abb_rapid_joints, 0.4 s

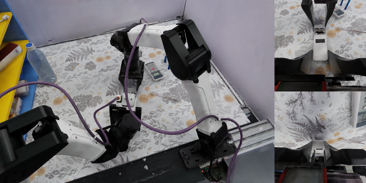R joints 23 125 96 -62 -1 48, 345 -123 28, -2 0 -100, -41 -91 0, 46. L joints -74 113 44 38 -44 -23, 227 -72 22, 85 -38 -37, -41 -91 0, 55. Camera -137 3 702, 55 -17 -82, -31 -95 0
T_ROB_R: MoveAbsJ [23.2,125.2,96.4,-61.9,-1.4,48.0], vmax, fine, tool0;
T_ROB_R: g_MoveTo 46.0;
T_ROB_L: MoveAbsJ [-74.1,112.8,44.0,38.0,-44.4,-23.1], vmax, fine, tool0;
T_ROB_L: g_MoveTo 54.8;

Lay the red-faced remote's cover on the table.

T_ROB_R: MoveAbsJ [25.2,116.3,88.0,-51.4,11.2,49.5], vmax, fine, tool0;
T_ROB_R: g_MoveTo 39.0;
T_ROB_L: g_MoveTo 39.9;
